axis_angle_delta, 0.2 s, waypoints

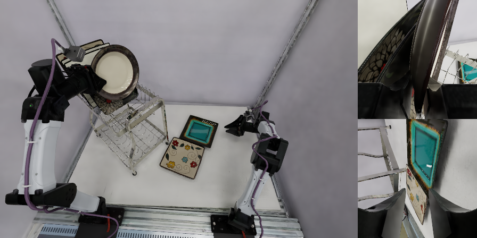R 484 -325 103, 46 79 -40, -8 -41 -91, 36. L 400 281 486, 95 -23 -20, -22 -97 8, 14. Camera -99 -57 874, 64 3 -77, 6 -100 1

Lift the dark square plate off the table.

right position: -2.0 2.9 -5.4; rotation: 0.17 0.78 0.61 10.6; gripper: 3.6
left position: -1.4 -0.7 3.6; rotation: 0.08 -0.94 -0.33 8.4; gripper: 0.0
